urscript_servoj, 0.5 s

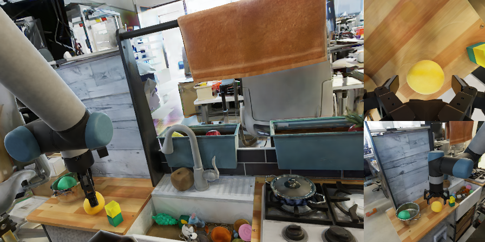R joints -170 -41 101 -150 -88 51, 590 252 54, 1 3 -100, -65 -76 -3, 85. Camera 179 -294 428, 86 41 -30, 37 -91 -19
servoj([-2.9604, -0.7205, 1.7541, -2.6232, -1.5407, 0.8862])
rq_move(1)

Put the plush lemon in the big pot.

servoj([-2.9591, -0.7015, 1.7512, -2.6371, -1.5411, 0.8874])
